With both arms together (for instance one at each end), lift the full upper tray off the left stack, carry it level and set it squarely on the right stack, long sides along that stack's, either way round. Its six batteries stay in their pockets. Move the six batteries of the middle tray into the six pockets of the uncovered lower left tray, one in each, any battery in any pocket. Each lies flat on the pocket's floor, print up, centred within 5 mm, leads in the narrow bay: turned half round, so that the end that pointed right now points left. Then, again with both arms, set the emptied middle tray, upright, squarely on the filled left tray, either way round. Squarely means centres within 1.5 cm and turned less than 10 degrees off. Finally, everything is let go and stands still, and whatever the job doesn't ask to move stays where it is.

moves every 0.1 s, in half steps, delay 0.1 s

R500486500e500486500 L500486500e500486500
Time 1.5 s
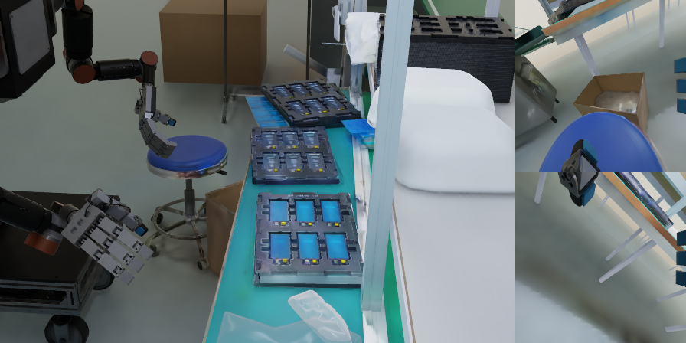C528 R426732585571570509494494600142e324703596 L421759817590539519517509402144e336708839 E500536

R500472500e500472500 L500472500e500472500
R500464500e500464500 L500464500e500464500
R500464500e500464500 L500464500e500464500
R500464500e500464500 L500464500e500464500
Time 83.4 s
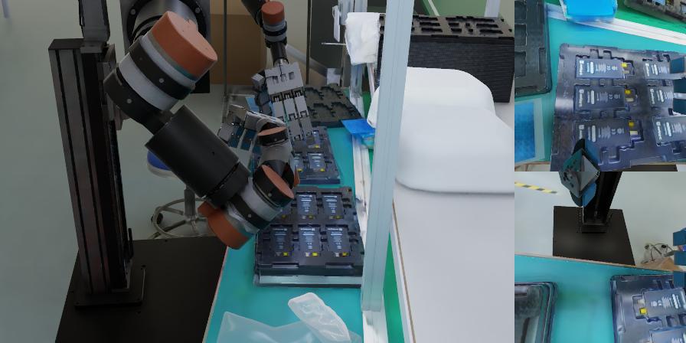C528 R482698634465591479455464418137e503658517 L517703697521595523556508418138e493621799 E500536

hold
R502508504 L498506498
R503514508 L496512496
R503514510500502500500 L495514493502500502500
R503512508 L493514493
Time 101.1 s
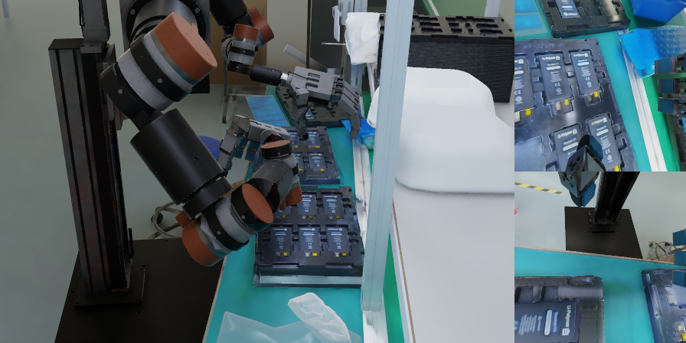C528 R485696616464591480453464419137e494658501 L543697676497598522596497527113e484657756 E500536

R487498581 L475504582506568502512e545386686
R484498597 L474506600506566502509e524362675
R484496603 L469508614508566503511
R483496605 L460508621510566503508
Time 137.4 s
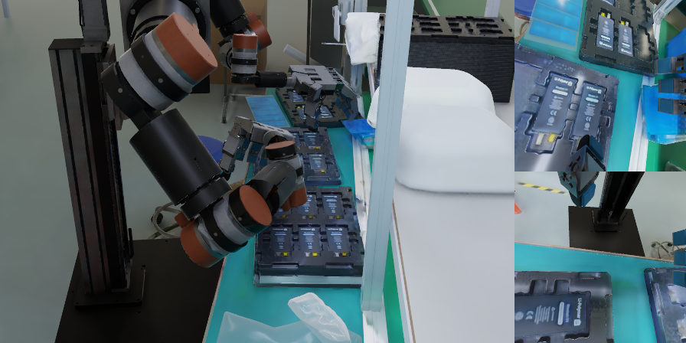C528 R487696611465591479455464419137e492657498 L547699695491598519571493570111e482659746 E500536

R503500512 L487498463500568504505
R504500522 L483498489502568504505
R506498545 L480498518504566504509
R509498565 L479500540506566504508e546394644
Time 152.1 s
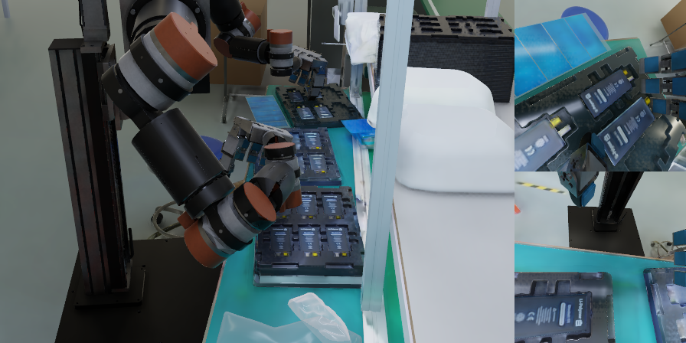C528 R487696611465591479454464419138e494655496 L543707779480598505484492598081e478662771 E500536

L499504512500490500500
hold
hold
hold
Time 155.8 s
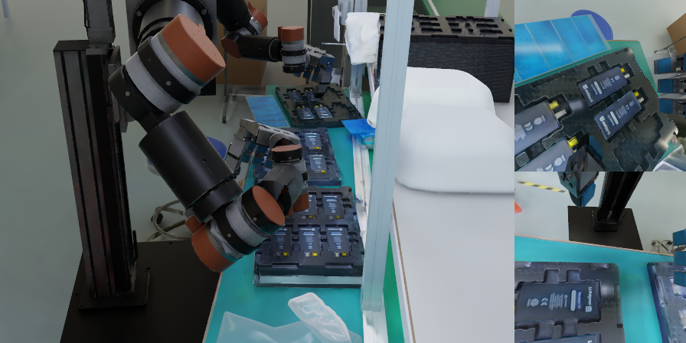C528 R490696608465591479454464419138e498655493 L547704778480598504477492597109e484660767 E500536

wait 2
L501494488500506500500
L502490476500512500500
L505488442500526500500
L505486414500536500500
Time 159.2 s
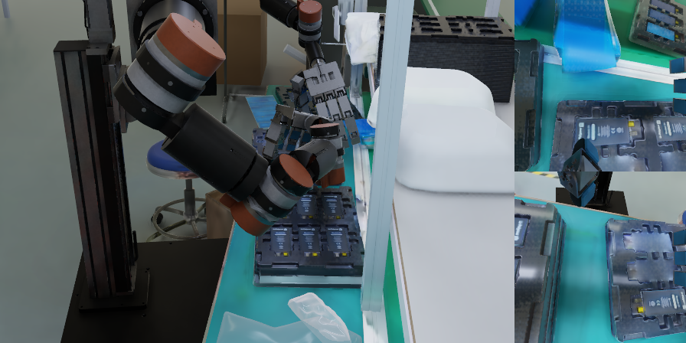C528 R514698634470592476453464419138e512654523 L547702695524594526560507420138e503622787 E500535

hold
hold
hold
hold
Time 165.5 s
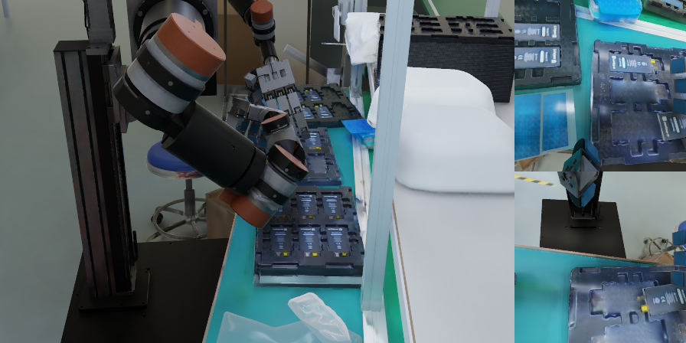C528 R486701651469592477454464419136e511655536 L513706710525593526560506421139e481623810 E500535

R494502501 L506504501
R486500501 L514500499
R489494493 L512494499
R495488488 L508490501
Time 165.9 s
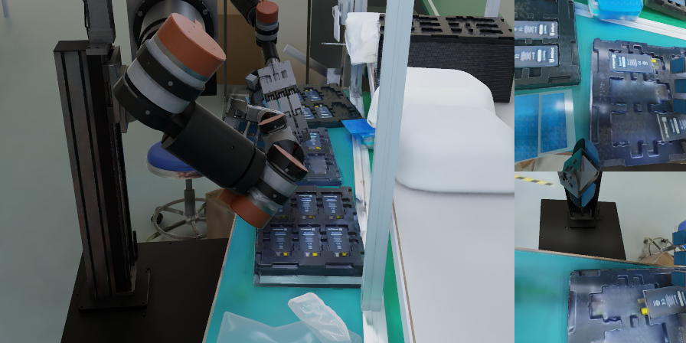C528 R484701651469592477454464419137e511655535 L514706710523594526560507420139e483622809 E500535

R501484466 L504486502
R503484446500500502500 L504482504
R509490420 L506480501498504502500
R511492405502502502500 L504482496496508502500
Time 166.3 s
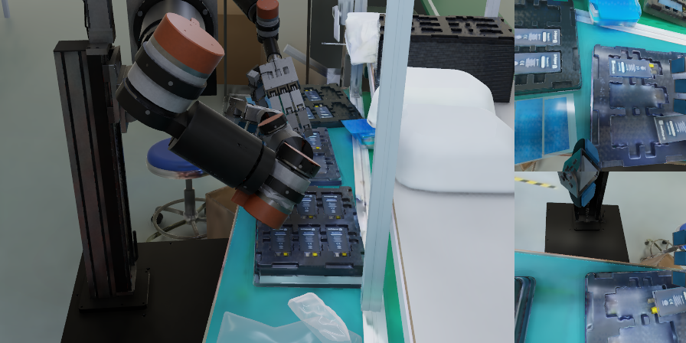C528 R484698642468592477454464419137e515651527 L515703710523594525560507420139e484620809 E500535

R514496395504502504500e446532385 L507492472494518501494e526504478
R512498393503500506500e424538387 L504500452491528505494e542522458
R509498406501502506500 L505508422485542509488
R509500419 L505516398481554510492
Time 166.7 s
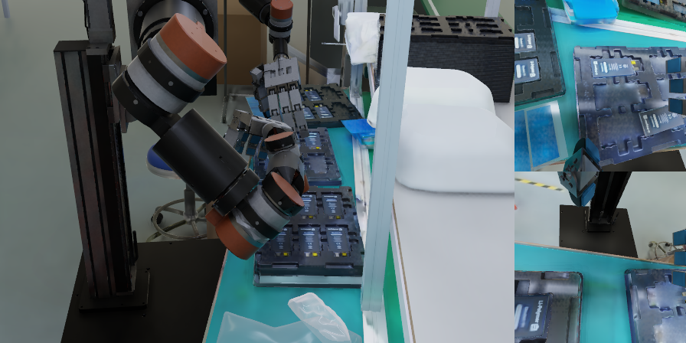C528 R486696621466592479455465418137e506656505 L516702703524596516544504410130e490624802 E500535

R507500442 L503514398481550510492
R503500464502502502500e465510471 L502512408483544509494
R501500484e475510488 L502508434489530507494
L500504454494518505500
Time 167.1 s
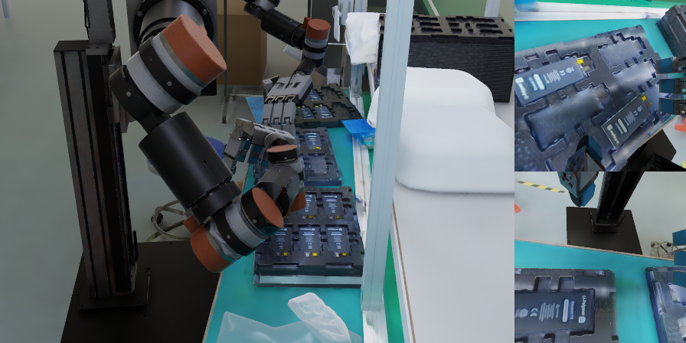C528 R487696609465591480454465418137e497657494 L517705684520598496510494401113e502636776 E500535

L500502478496510502500
L501500492
hold
hold
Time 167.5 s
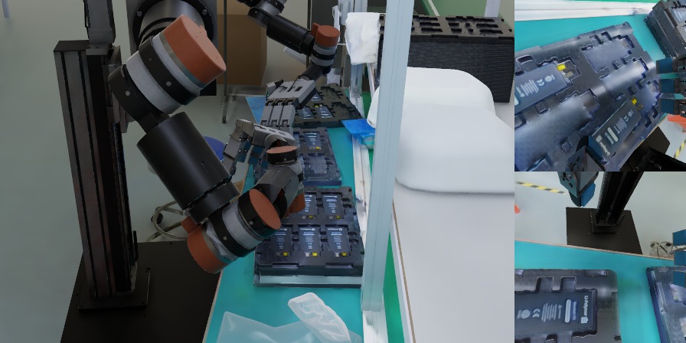C528 R488696609465591480454465418137e496657494 L517706679518598492503491400113e504638767 E500535

hold
L500506504502492500500
L499512508502486500500
L497514512502486500500
L497514512500486500500
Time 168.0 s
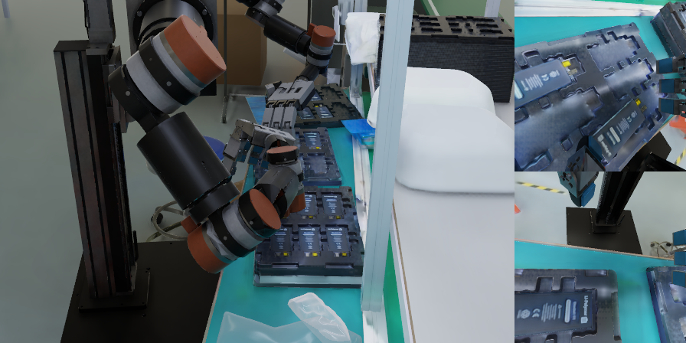C528 R488696609465591480454465418137e496657494 L517707680518598494510492401113e503638771 E500535

L497516508500492500500
L500518502
L500512500500500500485
L500504500500500500485
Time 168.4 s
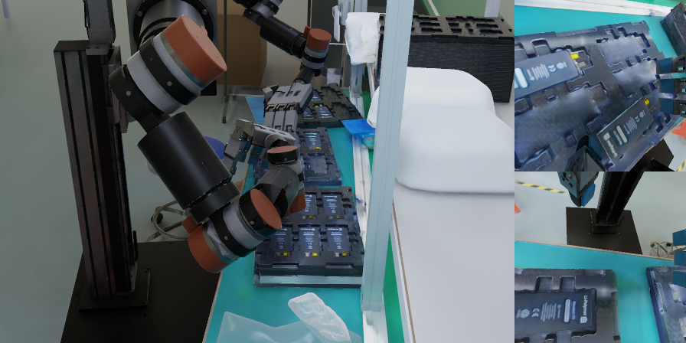C528 R488696609465591480454465418137e497657494 L517710682519598495515492401103e501640774 E500535

L500502500500500500487
L500502500500500500485
hold
hold
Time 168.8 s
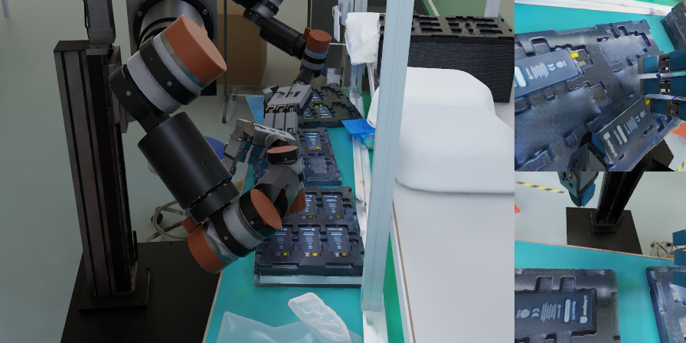C528 R488696609465591480454465418137e497657494 L517711682519598495515492401080e500640773 E500535

L500494500
L500488500
L500476500
L502468500
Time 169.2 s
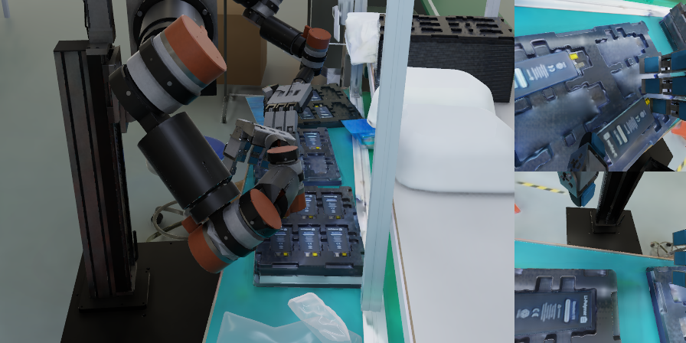C528 R488696609465591480454465418137e497657494 L516709681518598495515492401081e501640774 E500535

L502480502
L500494502
L500500500
hold
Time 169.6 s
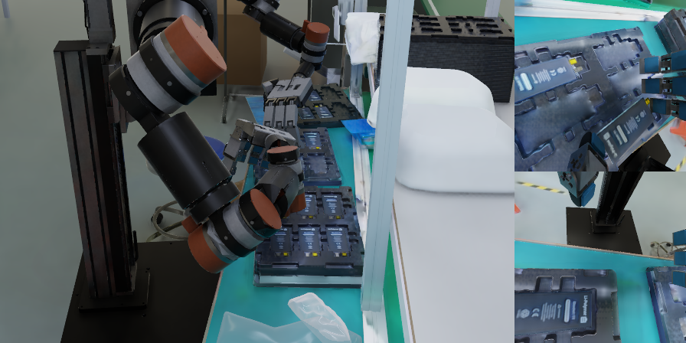C528 R488696609465591480454465418137e497657494 L517705682519598495515492401081e501638776 E500535

hold
L505496492500494500500
L507492485500486500500
L513490469498470500500
L518490457496456500500
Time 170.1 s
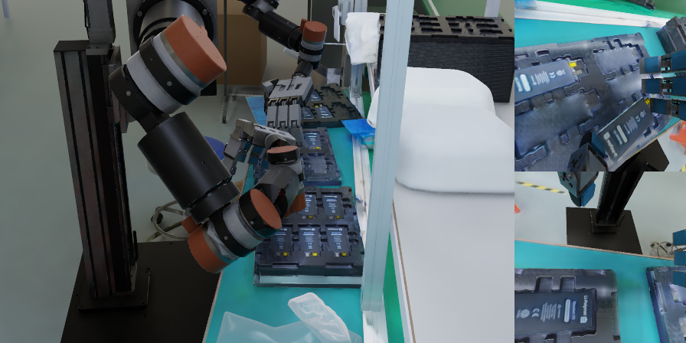C528 R488696609465591480454465418137e497657494 L518704678519598497524492403081e500638778 E500535

L522490456496444502500
L528488452496434502500
L527490466496432500500
L524490478496432500500
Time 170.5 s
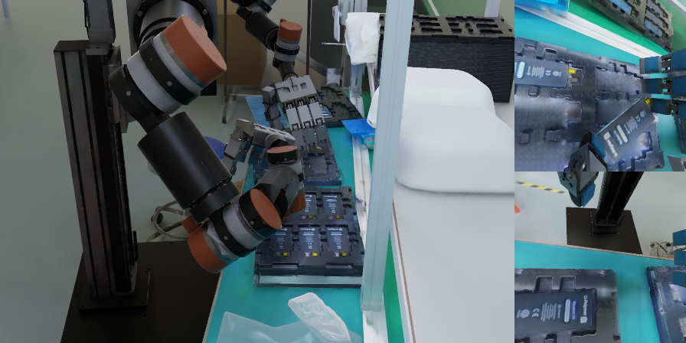C528 R488696609465591480454465418137e497657494 L525701669520598503564489424081e493642784 E500536

L520490496496432502500
L517490508496432502500
L520492526496432500500
L521492540496432500500
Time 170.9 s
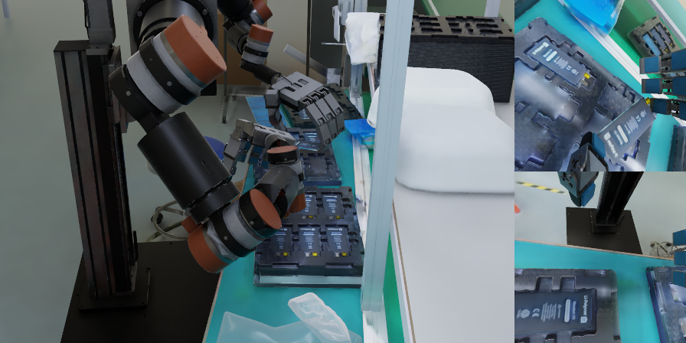C528 R488696609465591480454465418137e497657494 L532699670518598511594487468081e483655780 E500536

L527496559498430502500
L534490567500432498500
L535496581498432500500
L534502593498432502500e477526448
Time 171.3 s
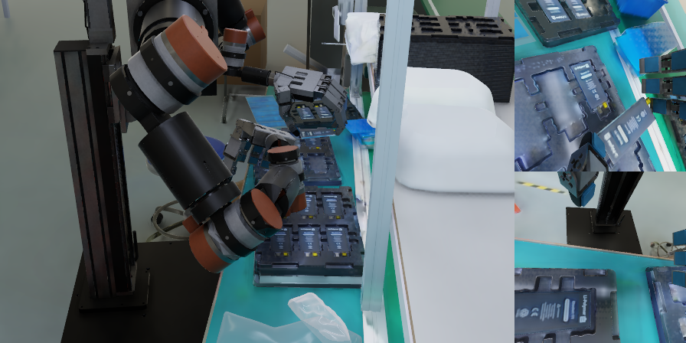C528 R488696609465591480455465418137e497657494 L539698685511598518597486521081e476664770 E500536

L529508607500430502500e490516453
L526508613500432500500
L523512619500432502500
L523516623498430504500
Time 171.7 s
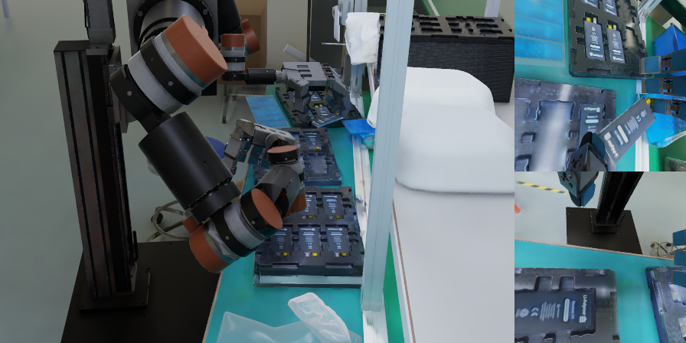C528 R488696609465591480455465418137e497657494 L546699709500598520573487567081e472668760 E500536

L527518619498430504500e524494460
L536520614498430504500e540484455
L547518599498430502500
L550520587498430502500
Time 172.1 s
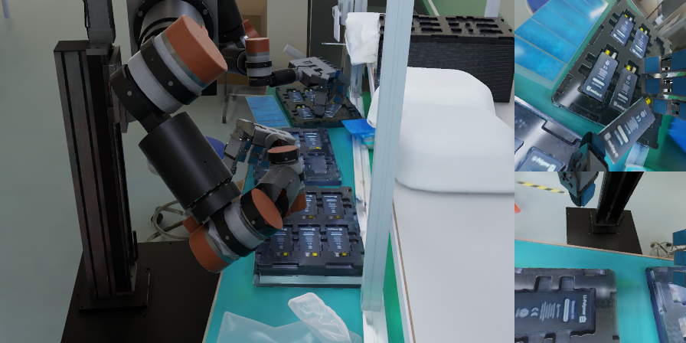C528 R488696610465591480455465418137e497657494 L552704735488598515528489595081e477666750 E500535

L549516563498438504500
L544514544496446504500
L534508525498464502500
L521502512498478502500
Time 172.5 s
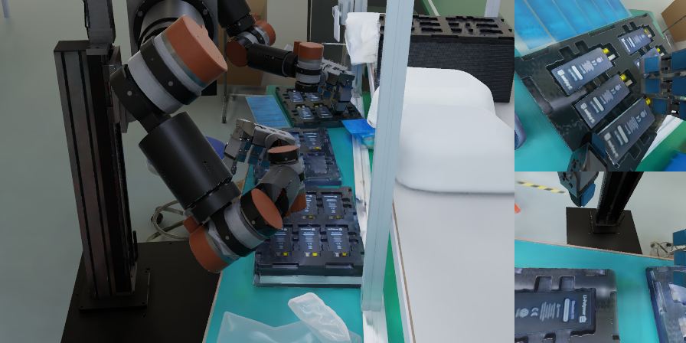C528 R488696609465591480455465418137e497657494 L562707748482598506486492599081e490655732 E500535

L510500503498488500500
Le515478491
hold
hold
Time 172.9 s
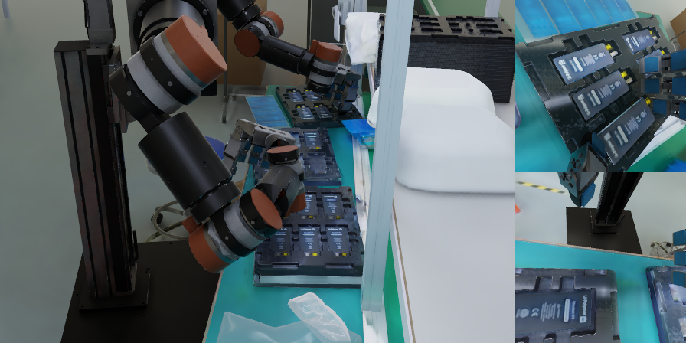C528 R488696609465591480455465418137e497657494 L564708748481598503478493597081e496646725 E500535

hold
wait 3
L498504498500502502500
L498506496
L498508498
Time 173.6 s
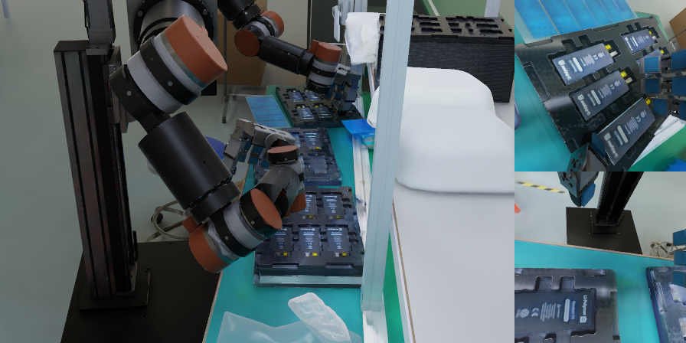C528 R488696609465591480455465418137e497657494 L564708748481598504479492597081e496646726 E500535

L498508498
L500504500
L500502500
L500500500500500500519
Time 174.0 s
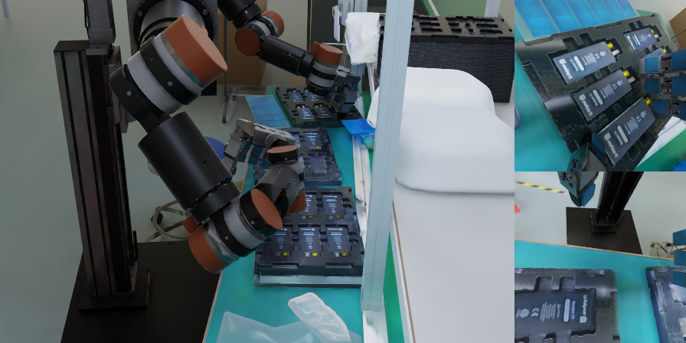C528 R488696609465591480455465418137e497657494 L564709748481598503479492597081e497645724 E500535

L500500500500500500519
L500500500500500498507
hold
hold
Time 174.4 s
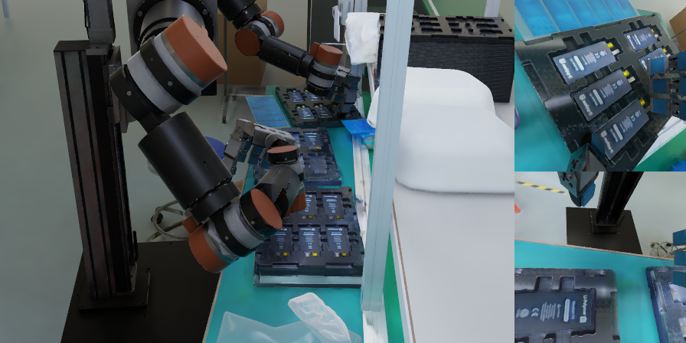C528 R488696609465591480455465418137e497657494 L564709748481598504479492597093e497645725 E500535

hold
L500500500500500500514
L500498500500500500514
L500488500500500500512
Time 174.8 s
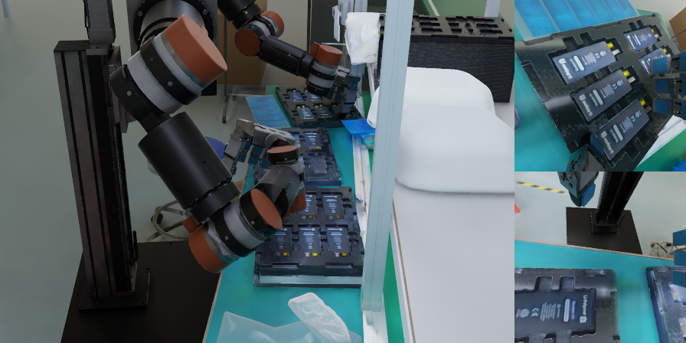C528 R488696609465591480455465418137e497657494 L564709748481598504479492597102e496645725 E500535

L500482500500500500507
L502480500
L502478500
L500486500e507498515
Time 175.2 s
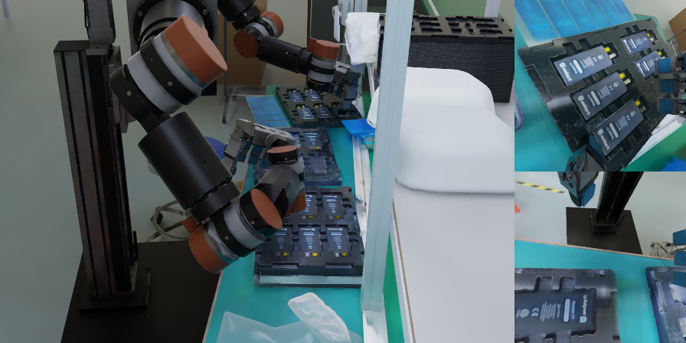C528 R488696609465591480455465418137e497657494 L564705748481598504479492597110e496647727 E500535

Le507494509
hold
hold
hold
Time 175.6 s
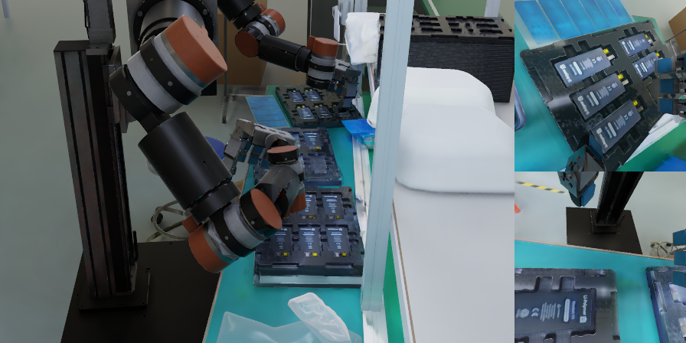C528 R488696609465591480455465418137e497657494 L564704748481598504479492597110e496647729 E500535

hold
hold
L497494494500506500500
L491488489502512500500
L477486468502526500500
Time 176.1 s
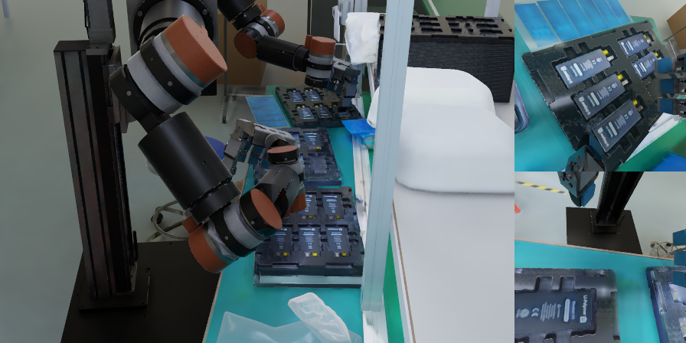C528 R488696609465591480455465418137e497657494 L564703747481598504482492598110e495650732 E500535

L467486447500540502500
L457490416500554502500
L451492391500562500500
L453494371500566502500e478518526
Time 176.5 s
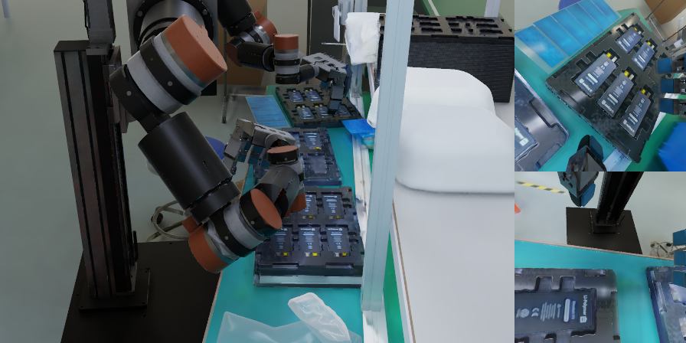C528 R488696609465591480455465418137e497657494 L556700732482598511515491598111e488659742 E500536

L456496364502566502500e491506511
L465494370502568502500
L471496379502568504500
L478496406502566504500
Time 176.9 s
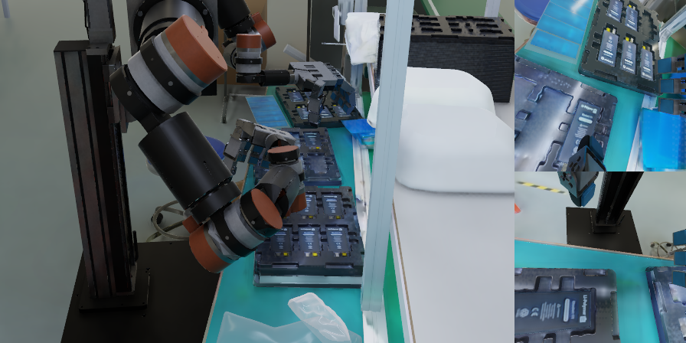C528 R488696609465591480455465418137e497657494 L548699704488597520562492578111e485661747 E500536

L485496426502566504500
R505500512 L483498460502568504500
R510500523e512508527 L481498486502568504500e552434617
R522498546498498498500 L480498518504566504510e555404631
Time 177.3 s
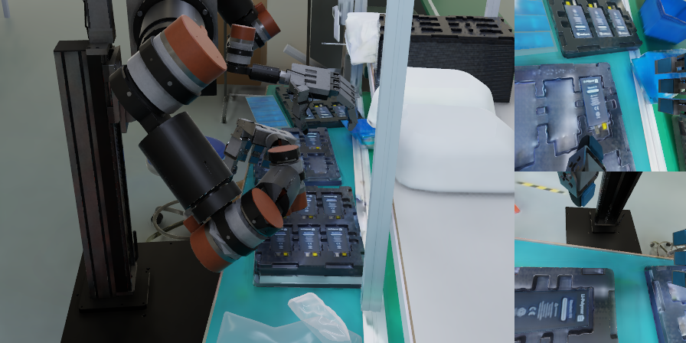C528 R488696611464591480454464418137e498657497 L543699689496597524593494537111e490654762 E500536

R530498567 L482498541508566503510
R539498588498500496500 L491500561508564505512
R544498600 L498500572510566503509
R545496604498498496500 L509502583510566503511
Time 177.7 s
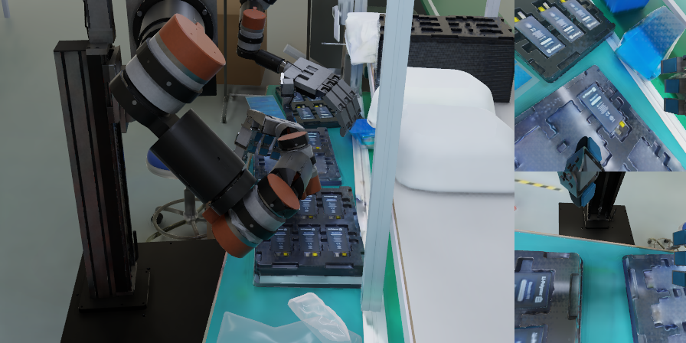C528 R496697626466592479454464419137e506657511 L539699696506596526599498485124e498631789 E500536

R543496604 L517504590512564503508
R546498602498500496500 L530506591512562501509
R546498602 L539508588512562501506
R541502588 L537518585512556501505e476558496
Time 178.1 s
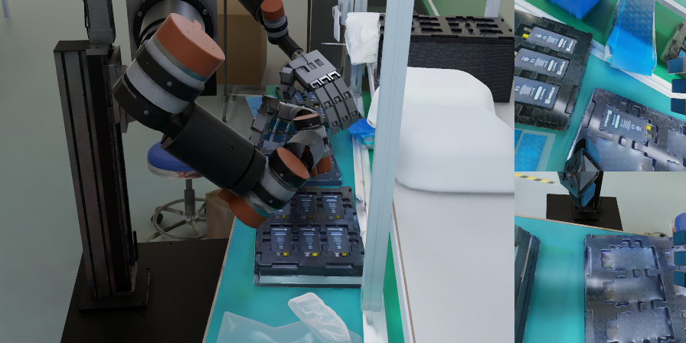C528 R506697648468592477453464419137e511655534 L542699711517595527581502441136e488622805 E500535

R536504573500500498500 L533516579510554503500
R526506550 L524508550504536502500
R515504532 L514506519500516500500
R507502515 L503506506500508500500
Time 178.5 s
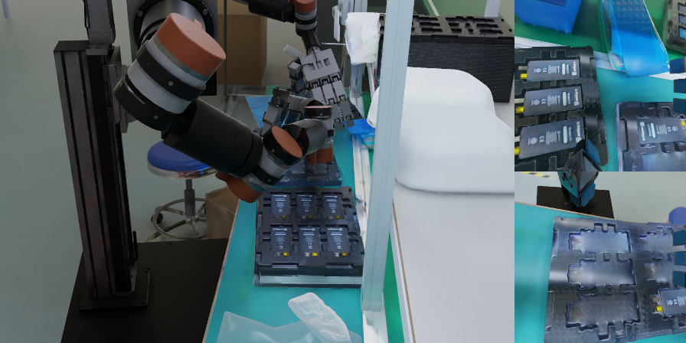C528 R513698662470593477453465419138e509652551 L547702724525593526559507420138e487629802 E500535

R502500504
hold
hold
hold
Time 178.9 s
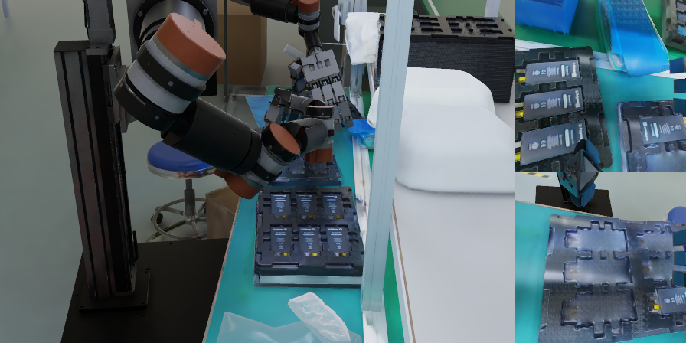C528 R514698663470592477453464419138e508652554 L547702725525593525557507418139e488630801 E500535

R502506502 L498506498
R501512506500498500500 L496512498500500502500
R501514508 L496514498
R503512508 L496514496498500502500
R502514504 L496516498
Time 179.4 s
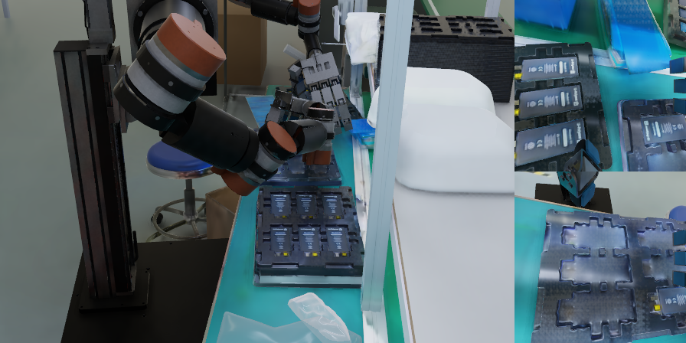C528 R514701664470593477454465419137e506652556 L547705724525594525557507418139e488631800 E500535

R500518502 L498518500
R502514500e503492506 L496514500
R504510500e505490507 L496510500
R508508499 L494506499
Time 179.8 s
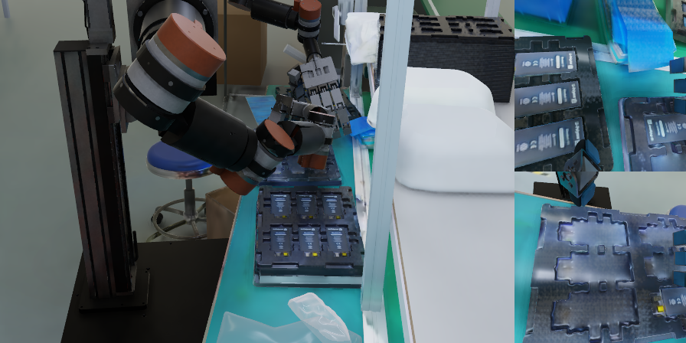C528 R515703664470592477454465419138e505652558 L546708724524594524557507418139e488633799 E500535

R510502501 L494502499
R510502501 L494500499
R510502499 L492500499
R506502499 L496500502
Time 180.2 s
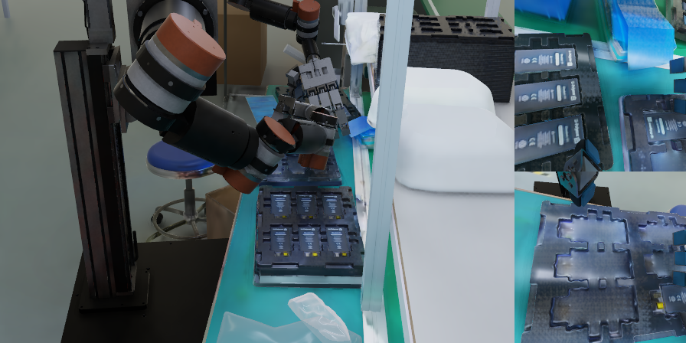C528 R516704665469592477454464419137e506651559 L545708724524594524557507418139e488633800 E500535

hold
hold
hold
hold
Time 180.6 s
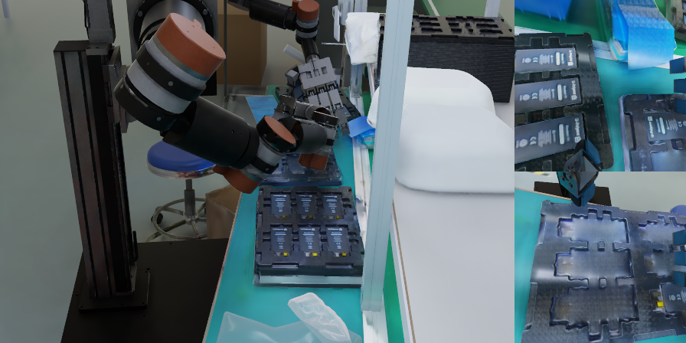C528 R516704665469592477454464419138e506650559 L545708724524594525557506418139e487633800 E500535

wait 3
R504498498 L496498500
R504496498 L496494500
R504494498 L496492500
R504494500 L498492500
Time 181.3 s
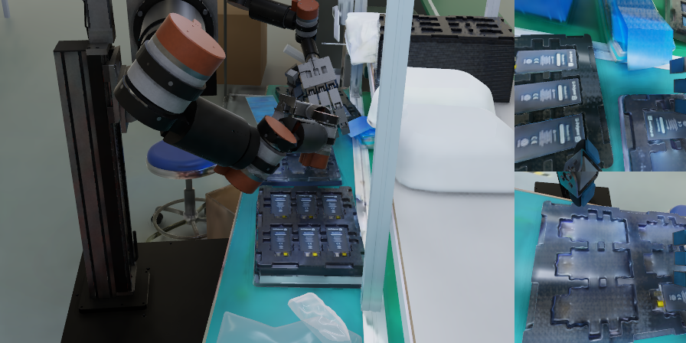C528 R516703664469592477454464419138e507650559 L545707724525594525557506418139e487632801 E500535

R504496500 L498496500
Re510492497
Re510492497
R504504496
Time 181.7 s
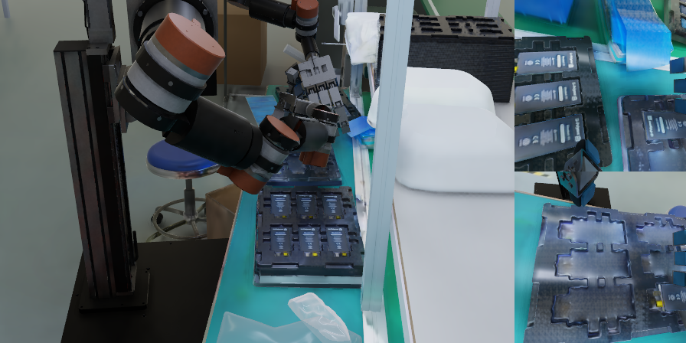C528 R516702665469592477454464419138e508649558 L545707724525594525557506418139e487632801 E500535

R504502498
hold
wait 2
R502498498 L496498500
R502496498 L496494500
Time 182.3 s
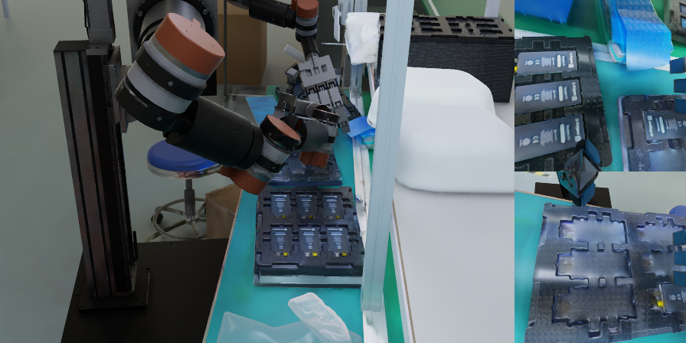C528 R516702664469592477454464419138e508649558 L545706724525594525557506418139e487632801 E500535

R504490500 L498488500
R504484500 L498484500
R498490496 L492490497
R493500491 L486498495
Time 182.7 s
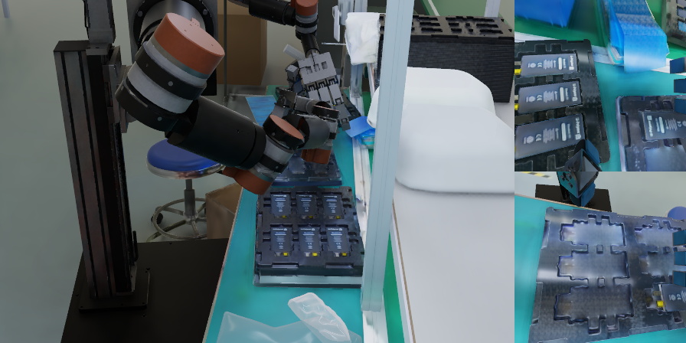C528 R516700664469592477454464419138e510648556 L545704724525594525557506418139e487630802 E500535

R483502484e515500471 L475500486
R474502480e518502461 L468500479
R466504471 L458502476
R461502468 L452502472
